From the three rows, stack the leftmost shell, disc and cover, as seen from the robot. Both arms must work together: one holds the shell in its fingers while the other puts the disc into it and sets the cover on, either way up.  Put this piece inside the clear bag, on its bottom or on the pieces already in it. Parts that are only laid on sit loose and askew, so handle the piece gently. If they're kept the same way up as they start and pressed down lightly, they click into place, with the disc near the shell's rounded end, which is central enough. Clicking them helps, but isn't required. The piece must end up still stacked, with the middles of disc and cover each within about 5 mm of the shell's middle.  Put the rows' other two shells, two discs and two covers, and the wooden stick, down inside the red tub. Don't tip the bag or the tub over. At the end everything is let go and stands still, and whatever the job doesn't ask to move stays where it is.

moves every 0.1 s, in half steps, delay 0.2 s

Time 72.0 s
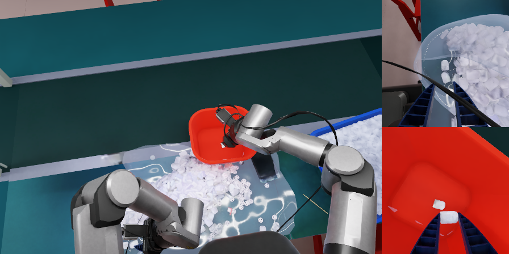C565 R537763361489594533583490556030e588667296 L454754264437577490493506600030e455652282

R462556496495534514500e450542493
R478534496497520506500e470526495
R490514497500508502500e486510497
R496504498
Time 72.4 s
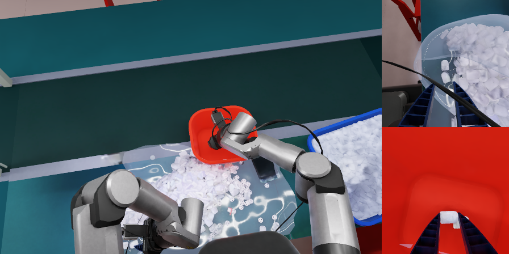C565 R530774361489594533594499533030e577676296 L454754264437577490493506600030e455652282

hold
hold
hold
R498498500498498500514
R498496500498500500508
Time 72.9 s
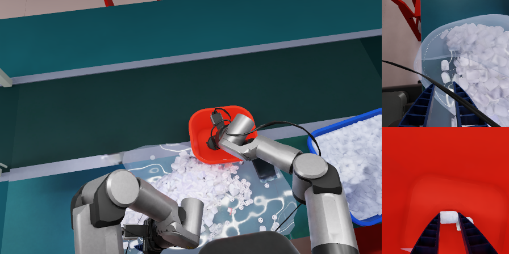C565 R529775361489594533594500533030e576677295 L454754264437577490493506600030e455652282

R500496502
hold
hold
hold
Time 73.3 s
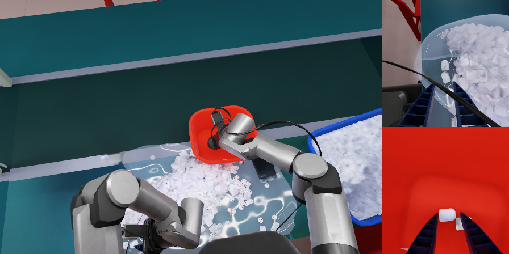C565 R529774361489594532595500532038e576677296 L454754264437577490493506600030e455652282

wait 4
R500494498e508496501
R502482496500496500500e518488502
R509466495502494500500e532478505
R517452492502492500500e546466505
R520440482500490500500e554458504
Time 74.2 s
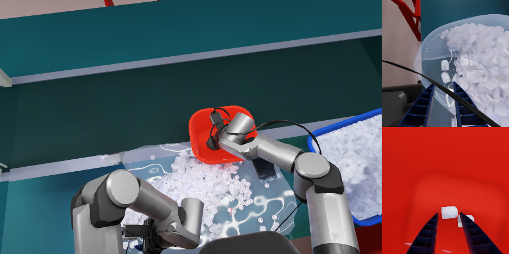C565 R529771360488594532594500535038e580674296 L454754264437577490493506600030e455652282

R527430475500488498500e560450500
R530424465500486496500e563446496
R535424455500486496500e565442491
R538426448501486494500e566442485
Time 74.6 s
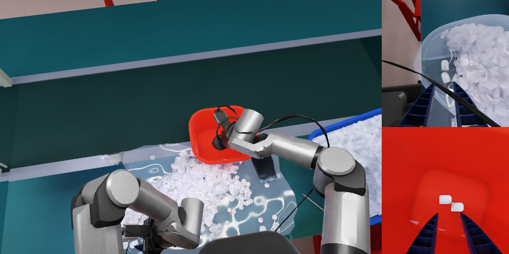C565 R534757354487594530590499543038e591665296 L454754264437577490493506600030e455652282

R542430442501486492500e563444478
R541438438501488494500e559448476
R540446442501488494500e551454473
R538458448501490492500e541462476
